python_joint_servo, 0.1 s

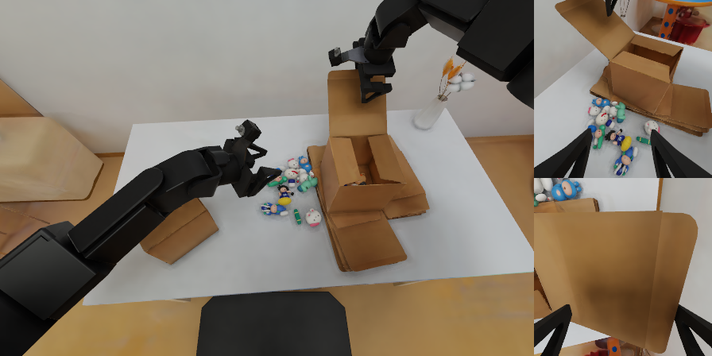R joints -75 20 78 -37 -24 66 40, 731 -221 265, 20 -3 -98, 98 3 20, 99. L joints 18 -29 -43 102 37 -17 -34, 500 19 245, 43 -77 -47, -87 -50 3, 59. Torso joints 14. Base. Camera 220 24 672, 50 0 -87, 0 -100 0
right.servo_j([-1.311, 0.346, 1.370, -0.638, -0.422, 1.152, 0.704])
right.gripper.move(0.099)
left.servo_j([0.312, -0.510, -0.743, 1.784, 0.640, -0.293, -0.586])
left.gripper.move(0.059)
torso.move(0.014)
base.move(0.000, 0.000, 0.000)

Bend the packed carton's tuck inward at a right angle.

right.servo_j([-1.296, 0.392, 1.333, -0.747, -0.527, 1.138, 0.845])
right.gripper.move(0.100)
left.gripper.move(0.060)
